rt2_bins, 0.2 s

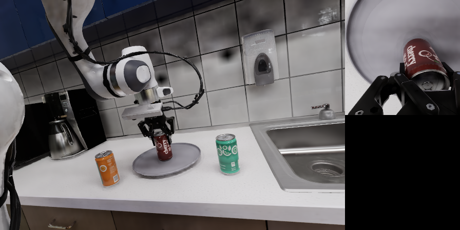R 516 -5 72, 18 0 -98, -3 100 -1, 58. Camera -41 -276 275, 92 35 -17, 31 -93 -19

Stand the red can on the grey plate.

0 128 128 128 129 128 128 41
